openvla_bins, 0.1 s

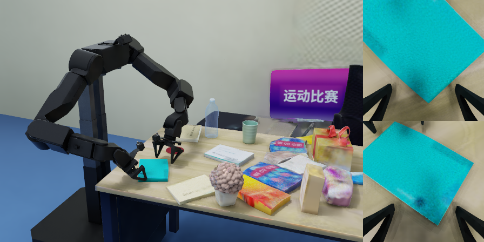R -183 227 1688, 52 61 60, 57 28 -78, 97. L -78 172 1823, -25 97 4, -74 -22 64, 98. Camera 820, 0 -94 -34

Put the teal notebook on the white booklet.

128 130 129 127 127 128 231 128 130 128 127 128 127 230
